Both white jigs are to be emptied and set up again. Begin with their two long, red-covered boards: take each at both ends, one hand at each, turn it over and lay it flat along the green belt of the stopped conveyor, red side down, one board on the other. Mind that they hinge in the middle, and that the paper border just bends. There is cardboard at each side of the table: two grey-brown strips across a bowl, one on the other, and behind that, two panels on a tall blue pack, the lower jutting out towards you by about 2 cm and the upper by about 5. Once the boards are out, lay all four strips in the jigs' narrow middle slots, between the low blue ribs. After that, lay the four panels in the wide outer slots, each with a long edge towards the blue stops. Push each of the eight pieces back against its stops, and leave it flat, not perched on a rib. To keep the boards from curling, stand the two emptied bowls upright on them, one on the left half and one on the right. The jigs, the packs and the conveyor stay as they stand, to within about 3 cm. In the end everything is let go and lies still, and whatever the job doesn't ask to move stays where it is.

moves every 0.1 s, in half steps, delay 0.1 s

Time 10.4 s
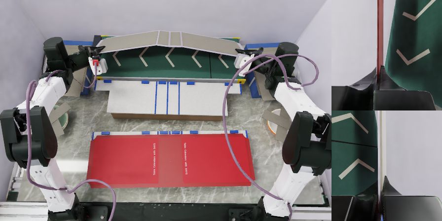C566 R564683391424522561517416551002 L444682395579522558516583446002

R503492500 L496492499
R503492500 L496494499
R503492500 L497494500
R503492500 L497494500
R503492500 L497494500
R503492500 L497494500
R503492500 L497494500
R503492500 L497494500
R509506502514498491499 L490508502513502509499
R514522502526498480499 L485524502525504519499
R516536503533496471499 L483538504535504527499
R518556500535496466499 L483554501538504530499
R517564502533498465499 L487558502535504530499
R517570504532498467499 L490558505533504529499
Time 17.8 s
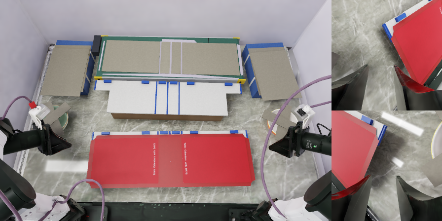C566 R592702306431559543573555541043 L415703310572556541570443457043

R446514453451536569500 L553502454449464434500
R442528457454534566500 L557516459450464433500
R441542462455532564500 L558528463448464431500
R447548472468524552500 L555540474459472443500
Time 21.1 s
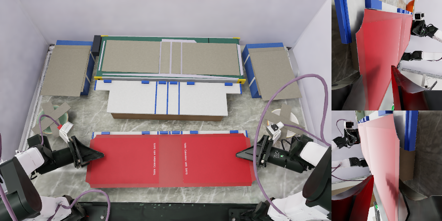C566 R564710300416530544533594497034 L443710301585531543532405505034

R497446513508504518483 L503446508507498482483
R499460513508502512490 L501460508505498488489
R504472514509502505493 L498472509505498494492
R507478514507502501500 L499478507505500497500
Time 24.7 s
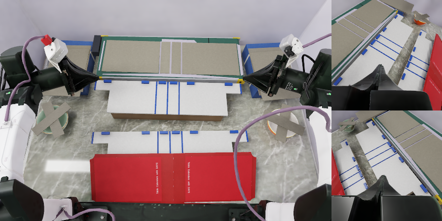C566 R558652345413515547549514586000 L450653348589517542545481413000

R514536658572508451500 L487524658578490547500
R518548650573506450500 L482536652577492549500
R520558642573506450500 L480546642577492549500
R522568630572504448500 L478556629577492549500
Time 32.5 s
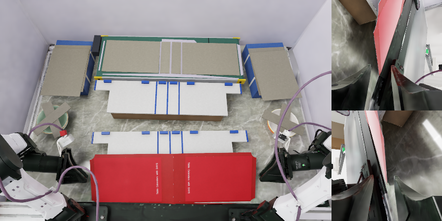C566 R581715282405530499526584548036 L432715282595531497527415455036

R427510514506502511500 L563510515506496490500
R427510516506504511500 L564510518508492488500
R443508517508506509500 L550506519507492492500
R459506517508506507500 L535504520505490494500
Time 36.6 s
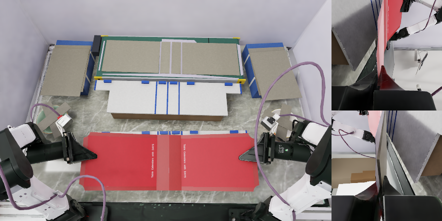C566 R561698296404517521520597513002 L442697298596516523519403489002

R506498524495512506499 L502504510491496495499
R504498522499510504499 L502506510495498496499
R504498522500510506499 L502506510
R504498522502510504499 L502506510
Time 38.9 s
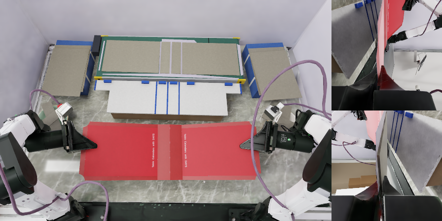C566 R561689305405519525524595518002 L444689306596520521524404484002

R482420551544470456499 L514422560547526541499
R487444552545476460499 L511444563551522536499
R491456559554478459499 L506452569560518534499
R495464570565480461499 L505460579570516529499
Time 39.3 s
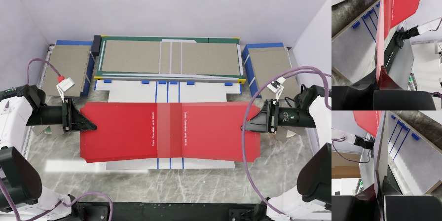C566 R559676315406528520534585541003 L446676317593532515535415461002

R497466580574482464499 L503462588579514529499
R499472589580486463499 L500468598584514525499
R500474601585486463499 L499470608588512526499
R504476612590488464499 L497472619594512526499
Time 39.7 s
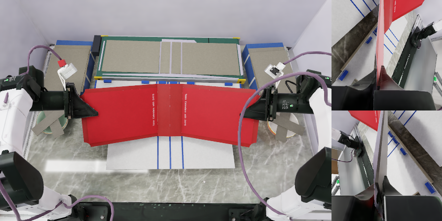C566 R558672324408532522538568563002 L447671326591536519540432438002

R504470620592490464499 L496476626597512526499
R505472632595492464499 L494478638598512527499
R505474640598492463499 L492476644601510527499
R506474651602494462499 L491476651604508530499
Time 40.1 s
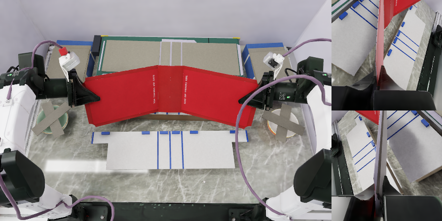C566 R558671336409532528540543581002 L448670339590535526540456420002

R510476660604496460499 L491474654606506531499
R513478665606498460499 L490472658609506534499
R513478668606500457499 L489468662611504533499
R515482669609504454499 L487462661617502536499
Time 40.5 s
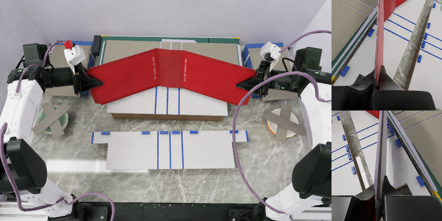C566 R558671350410527534539513591002 L448673355589533532539483409002

R516484670611508451499 L486460663622500540499
R519486667614512445499 L486460660624496544499
R521488659611516448499 L484466653619494543499
R524500649607518447499 L481476640615492544499
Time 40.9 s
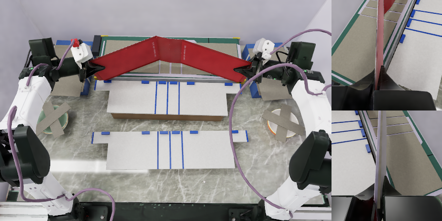C566 R559674367412524541536475590002 L447675372586529541536520409002

R527504640604520447499 L478482632612490547499
R530512624604516442499 L471498613611494552499
R535518610605514437499 L469508600612496557499
R530498587586514447499 L471494576591496548499
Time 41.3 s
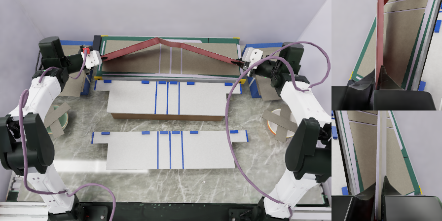C566 R560682379415523548528442577002 L447682385583525549529555422002

R529486573566520457499 L477482557571494538499
R532470567550526467499 L478472547553490530499
R531464564542530473499 L477466541544486525499
R537462564538532475499 L476466543541484523499
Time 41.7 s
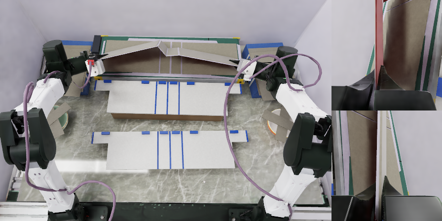C566 R559686381414521546518428567002 L447684388584523549520571432003

R538464563534532476499 L472466542537482522499
R541468560530534478499 L467470541532480518499
R545474558526534480499 L464474538527478515499
R549478553520536483499 L463478537522478514499
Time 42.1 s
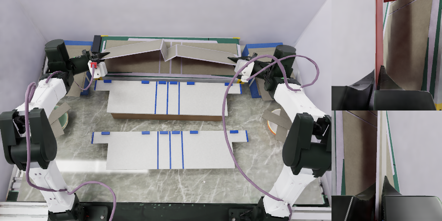C566 R557684383413519546515422560002 L449683388585521548516577438002

R553484549516536485499 L463482534516478512499
R551492542509534487499 L472482523512484508499
R554500536501532490499 L484482512507492501499
R550506531497532492499 L490486505
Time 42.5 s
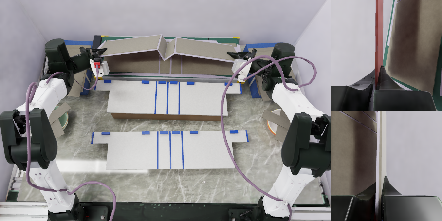C566 R556681385415517549513416552002 L446682392579523557515583446002

R550510528494530492499 L496486499
R549512526494530492499 L497488497
R547514525494530492499 L498490496
R547514525494528492499 L500490494
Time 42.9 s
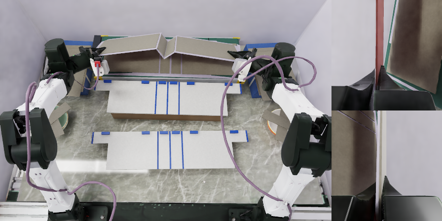C566 R556680386415517550513415551002 L445682393578523559516583447002

R546512524494528492499 L501490496
R543512524495528490499 L504490495
R540512524495526490499 L504488495
R539514526498526490499 L503490497
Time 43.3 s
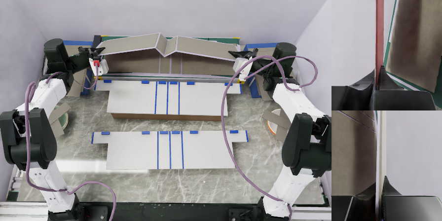C566 R557680386415517550514416552002 L444682393577523559518582445002

R536516526498526490499 L503490497
R533516526498524490499 L504490498
R533516526498524490499 L505490497
R533516526498524490499 L505490497
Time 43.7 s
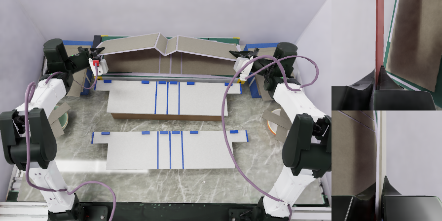C566 R558679386415517551515416553002 L444682393577523559518582445002

R533516526498524490499 L505490497
R533516526498524490499 L505490497
R533516526498524490499 L505490497
R531518525498524490499 L505492497
R531518525498524490499 L504492498
R531518525498524490499 L505492497
R531518525498524490499 L505492497
R531518525498524490499 L504492498
R530518523498524490499 L505494497
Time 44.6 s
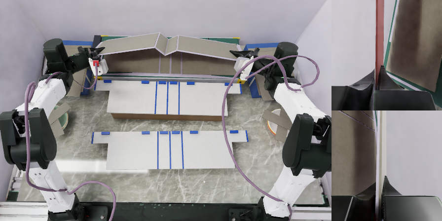C566 R558679386416517551514416552002 L444682393577522559518582446002

R530518523498524490499 L505494497
R529518525497524492499 L504494498
R529518525497524492499 L504494498
R529518525497524492499 L504494498
R529518525497524492499 L504496498
R529518525497524492499 L504496498
R529526531502516491499 L502504504505502504499
R531536538508508491499 L498512511509502508499
R531544543514502493499 L494518519514502512499
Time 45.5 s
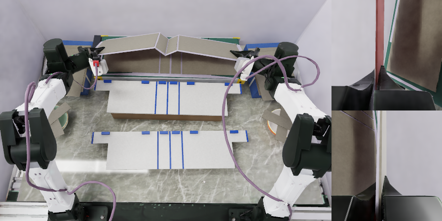C566 R558680386416517551514415552002 L444682393577522559517583447002

R530546545517494493499 L492528525514502515499
R525536538518494494499 L490534526512500513499
R522522532518494494499 L489538528511500512498
R516506522514498496499 L489534525505498507499
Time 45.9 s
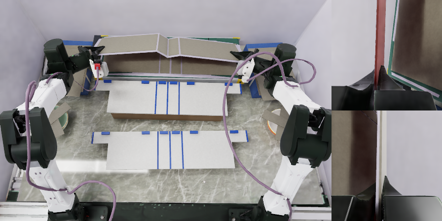C566 R561687391413515547511413548002 L444682394577522559511588453003

R511496515511500496499 L489526522
R509490511507500498499 L490524521
R511488509507502498499 L491524519
R509490508 L490526518
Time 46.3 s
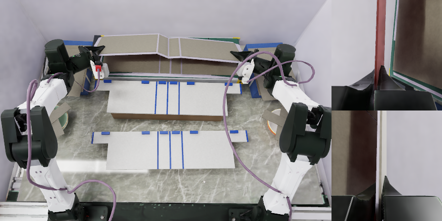C566 R562688392413515547509411545002 L443683395578522559508589456003

R509494508 L491530516494496500498
R508496507 L490530515494494500498
R503496505 L488526511493494502498
R500494503 L486520507493492502498
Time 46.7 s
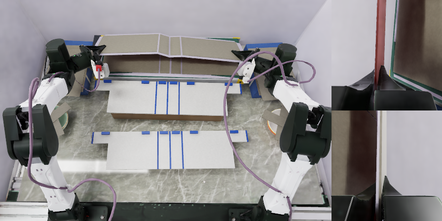C566 R563689393413515548509411544002 L444684396579521558508590456003

R500490503 L486512507496492502498
R500488503 L488510505496492502498
R499488502 L488512505496492502498
R499488502 L488512505496492502498
R499490502 L489510504496494502498
R499490502 L489510504496494502498
R499490502 L490510502496494502498
R499490502 L490510502496494502498
R499492502 L490510502496494502498
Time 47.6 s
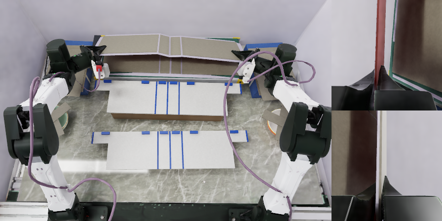C566 R563689393413515548509411544002 L444684397579521558508590456003

R500492500 L490510502496494502498
R500494500 L490510502496494502498
R500496500 L492510503496496502499
R500496500 L493508502496496502499
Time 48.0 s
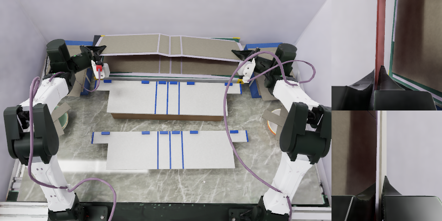C566 R563688393413514548510411544002 L444685397579521558508589456003

R500494500 L493508502
R498496499 L493504502
R500496500 L492502503
R498496499 L493502502
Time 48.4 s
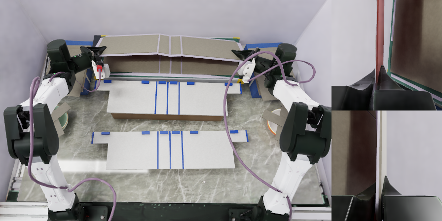C566 R563688393414514548510411544002 L444685396578523558508589455002

R498496499 L495500503
R498496499 L495500503
R498496499 L495500503
R498496499 L495500503
R498496499 L495500503
R498496499 L495500503
R498496499 L495500503
R503510500512494492499 L490510499510500506499
R506522502523490483499 L487522497521504516499
R506534502529488475499 L487534497528506519499
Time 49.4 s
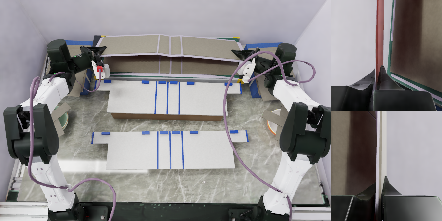C566 R563688393414514548508410542002 L444685397578523558506590457002

R506548502531486474499 L488548495531506522499
R504554498523490477499 L488548495524506518499
R505546497517492483499 L490542496519504514499
R505530497512494489514 L490524496513502509514
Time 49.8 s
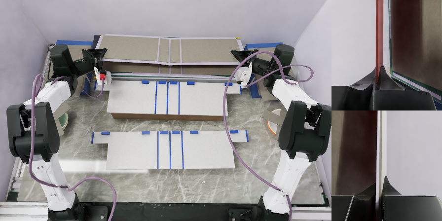C566 R563692394413518546497405531002 L444690397578523559496595468002

R505518497508494494505 L488514495509502505500
R499516492504492498500 L492512493506502502500
R447506472502470510500 L534512479503516497492
R398504462500456516500 L575512472500528494491
